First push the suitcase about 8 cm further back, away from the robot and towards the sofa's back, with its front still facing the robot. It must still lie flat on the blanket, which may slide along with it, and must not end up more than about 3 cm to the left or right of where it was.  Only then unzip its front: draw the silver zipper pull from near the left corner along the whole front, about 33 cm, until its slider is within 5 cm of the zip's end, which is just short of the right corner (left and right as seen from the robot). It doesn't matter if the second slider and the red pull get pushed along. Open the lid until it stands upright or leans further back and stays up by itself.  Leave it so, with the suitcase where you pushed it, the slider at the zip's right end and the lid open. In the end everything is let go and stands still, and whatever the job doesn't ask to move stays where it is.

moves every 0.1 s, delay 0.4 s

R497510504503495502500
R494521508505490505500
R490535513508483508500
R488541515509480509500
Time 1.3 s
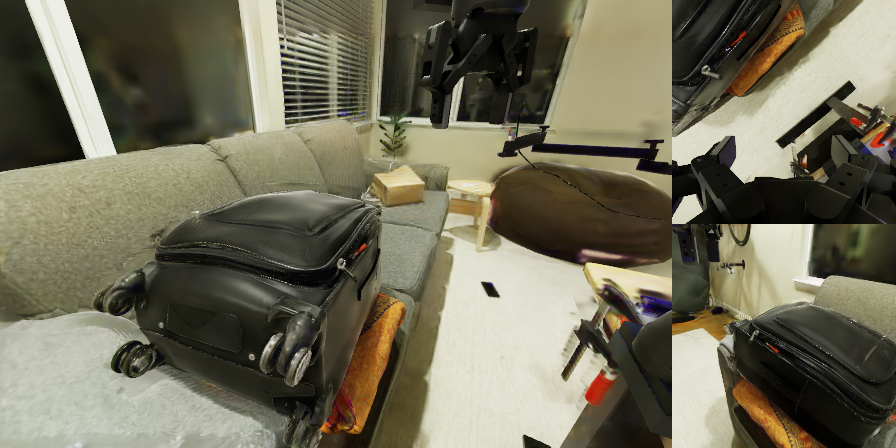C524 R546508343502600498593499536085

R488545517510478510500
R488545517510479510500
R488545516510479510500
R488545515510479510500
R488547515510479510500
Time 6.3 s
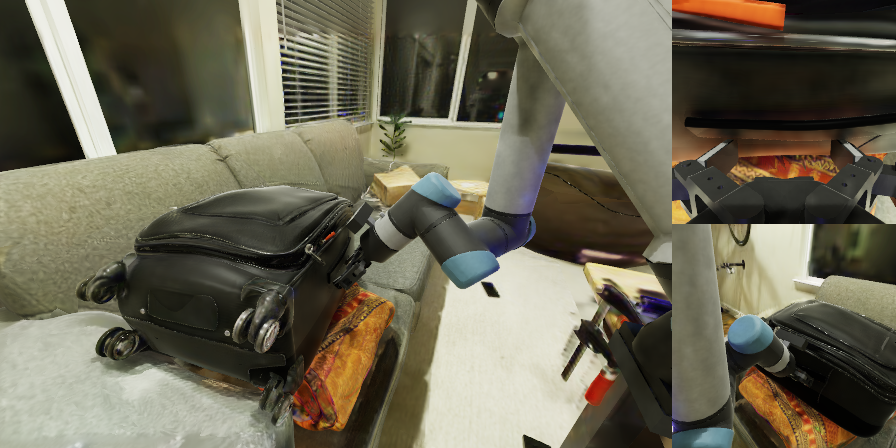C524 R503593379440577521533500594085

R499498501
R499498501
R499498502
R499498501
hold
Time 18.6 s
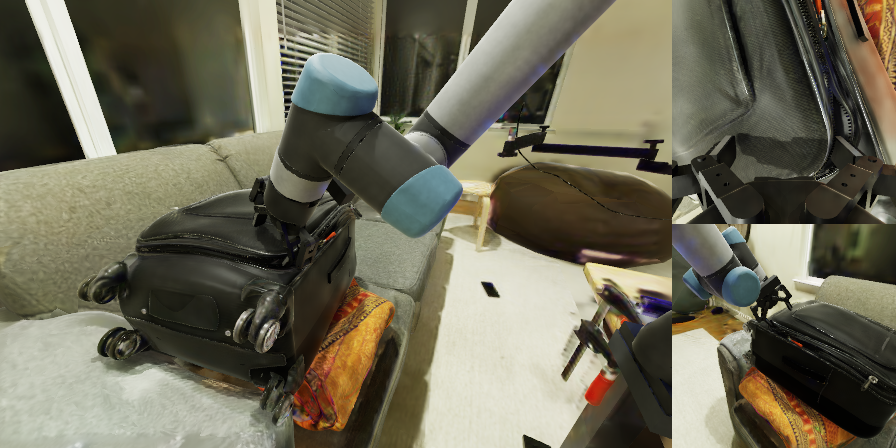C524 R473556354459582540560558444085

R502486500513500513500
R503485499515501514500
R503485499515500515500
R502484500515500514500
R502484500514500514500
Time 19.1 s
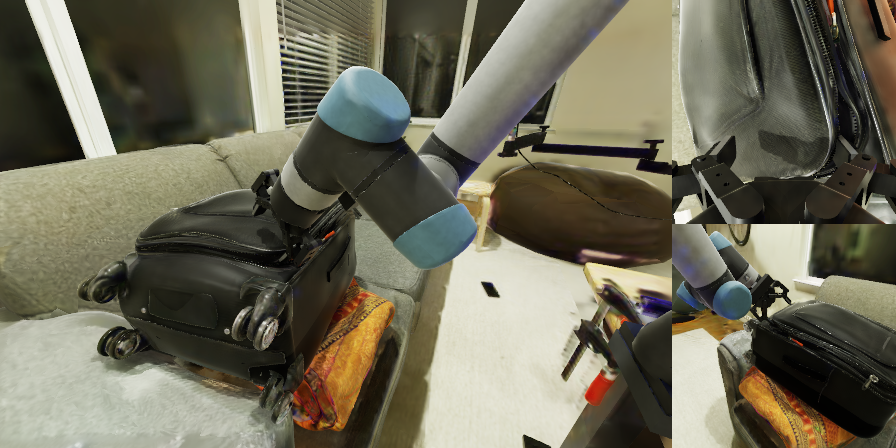C524 R473551354448569550550573453085

R499485502512500511500
R497486504509500509500
R497491504505500505500
R499496503502501502500
hold
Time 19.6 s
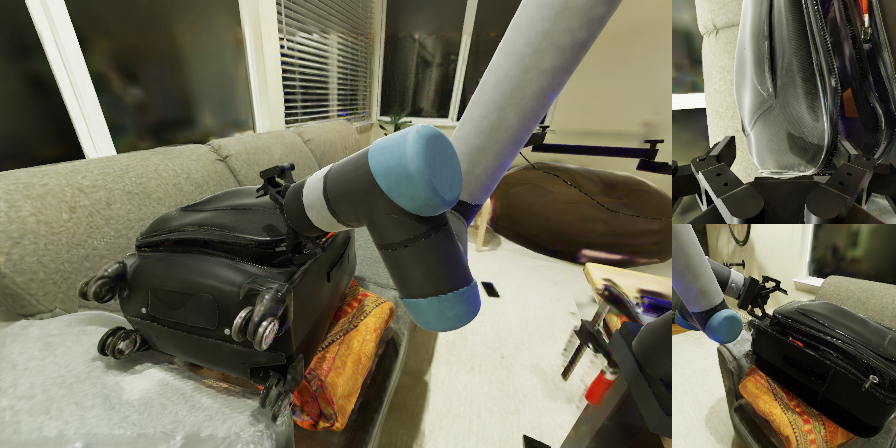C524 R474544353435542563531591472085

hold
hold
hold
hold
hold
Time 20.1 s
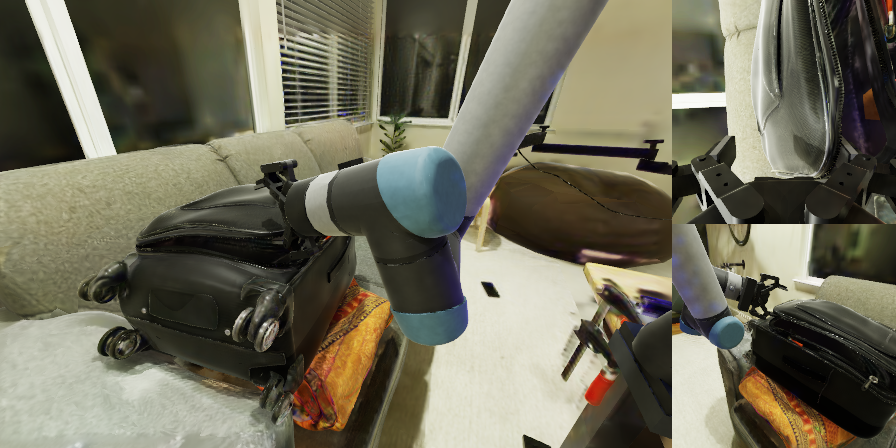C524 R473541354432535565526594477085

R499489504501499501500
R498479507
R495465512501498501500
R493458515501498501500
R488449518502497502500
R484446518502497502500
R479446517
R476447516500498500500
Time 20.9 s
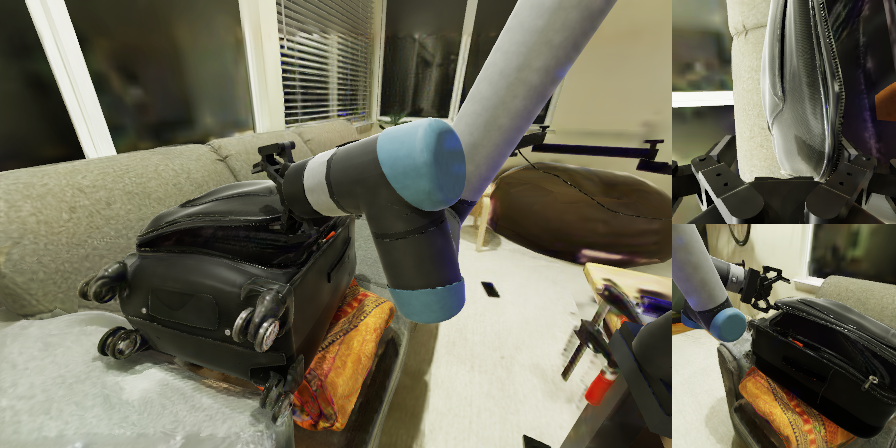C524 R472533357431533564525594478085

R472450517500497500500
R470452518500497500500
R466456519
R463458519500499500500
R459462521
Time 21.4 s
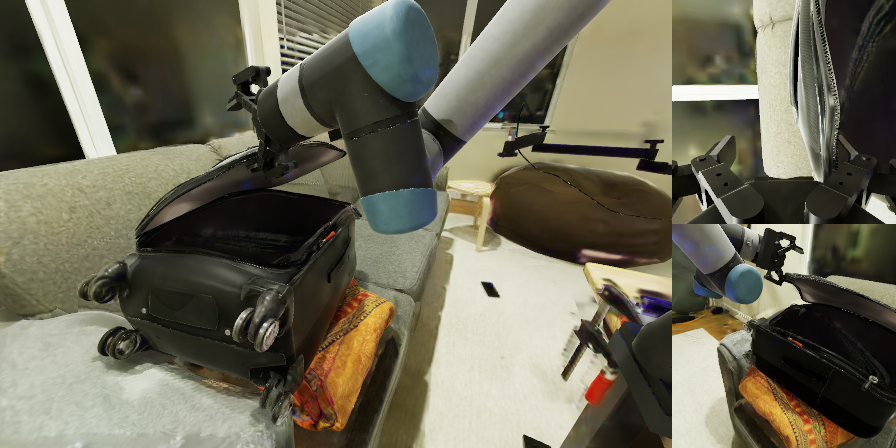C524 R463510364428531562525595481085

R457466521
R455472522
R453476522
R450481522
R449484522
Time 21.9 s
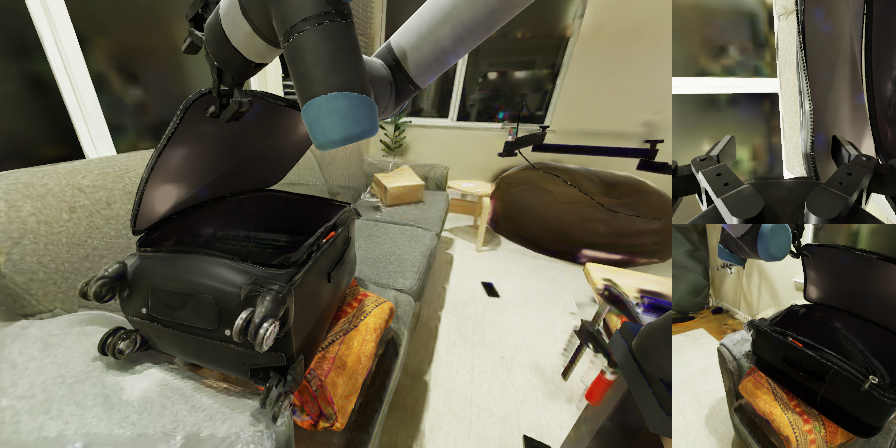C524 R446491372426531560525595482085

R450490521
R452495520
R457500517
R460502515
R465505513
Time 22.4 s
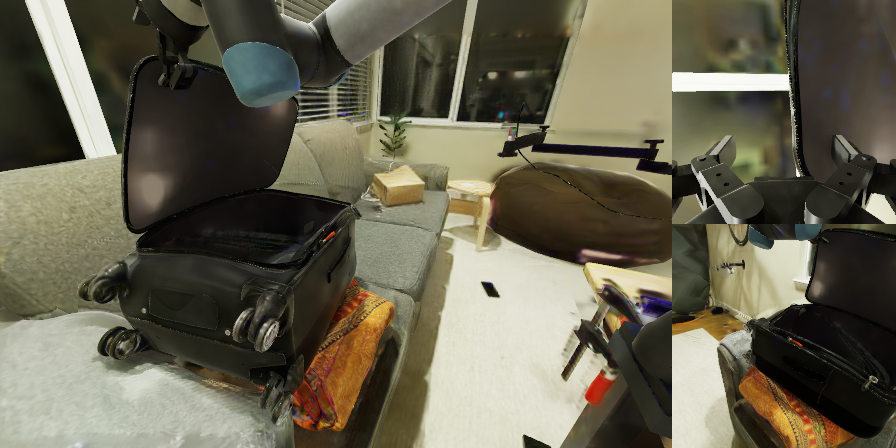C524 R424480382426531560525595482085

R468505512
R476507509
R481506506
R490506502
R495504500
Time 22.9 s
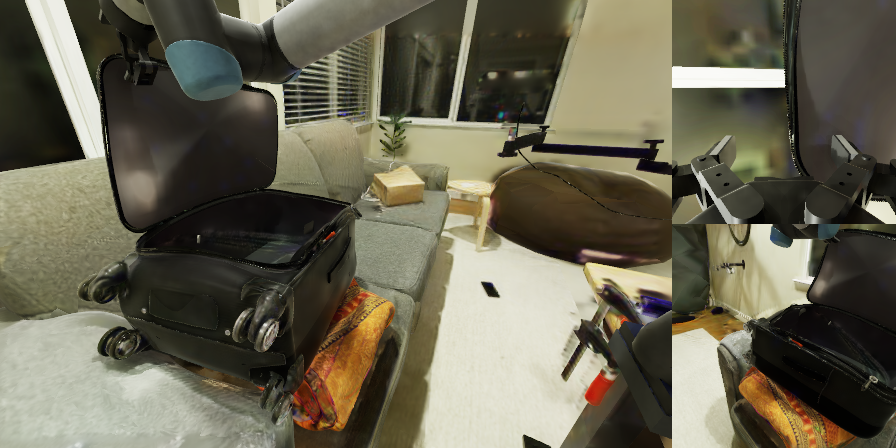C524 R405478390426530560525595482085

R499504499
R499503498
R499503498
R499503499
R499502500
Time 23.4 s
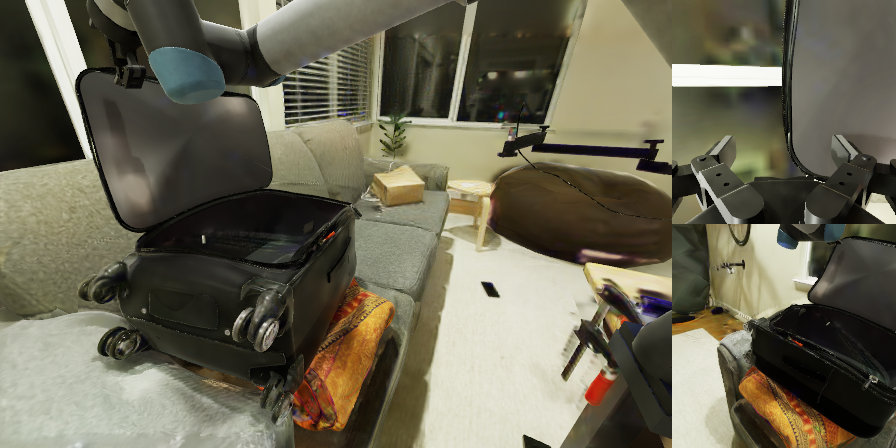C524 R399479392426530560525595482085

hold
hold
R508497493
R516494487
R527488477
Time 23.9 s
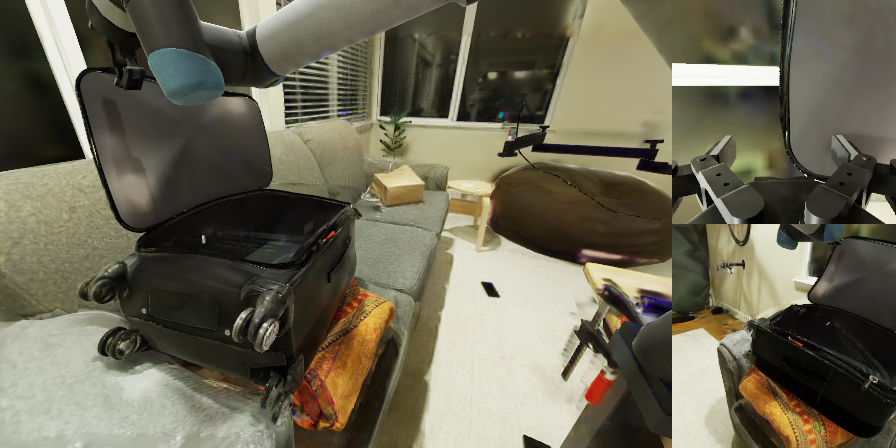C524 R399480392426531560525595482085

R532483473
R536481469
R536480470
R529483475
R524486481
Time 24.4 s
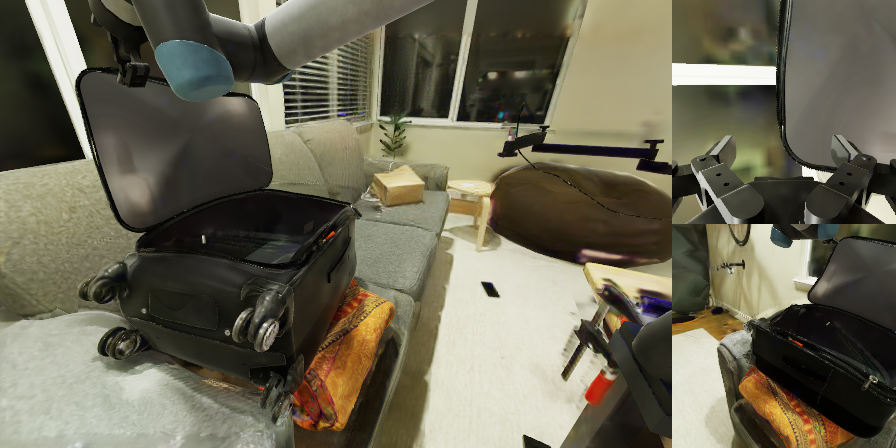C524 R405478387426532560526595481085

R512491490
R507494495
R501496499
R501497500
R501496500
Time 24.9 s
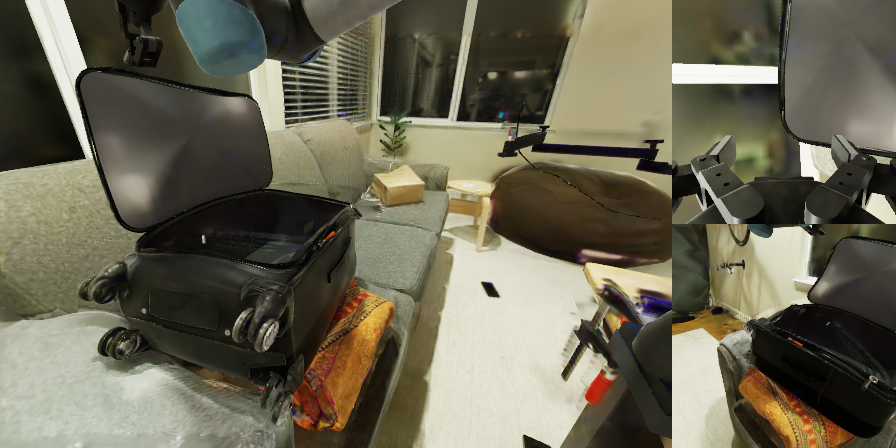C524 R418473376426532560526595482085

R501497500
R501497500
hold
hold
hold
hold
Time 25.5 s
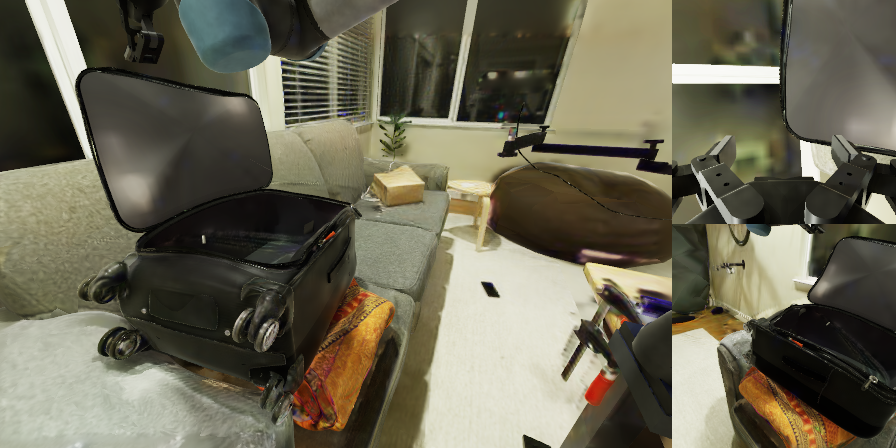C524 R419472375426531560525595482085

hold
hold
hold
hold
hold
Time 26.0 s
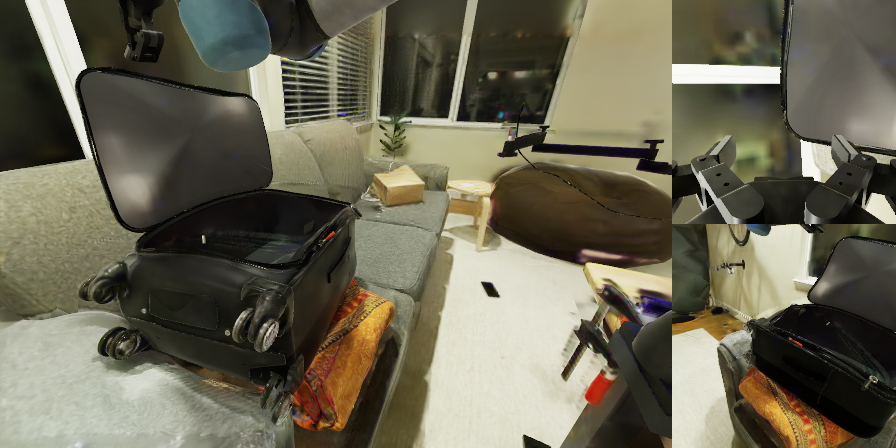C524 R419471375426531560525595482085

hold
hold
hold
hold
hold
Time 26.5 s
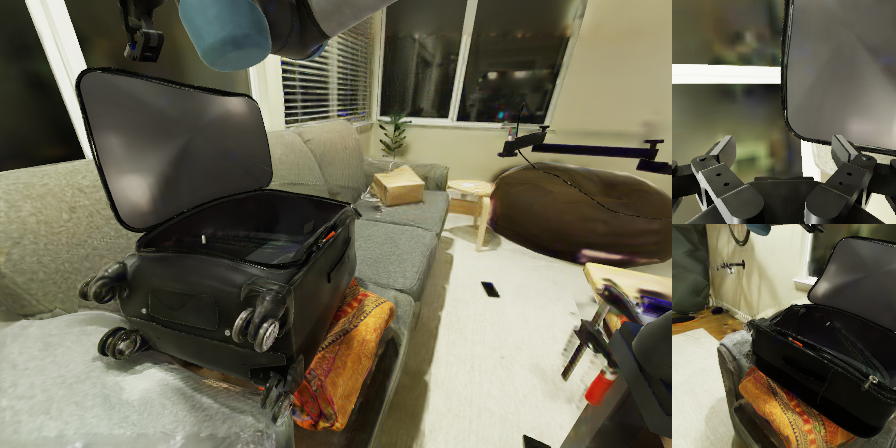C524 R419471375426531560525595482085

done
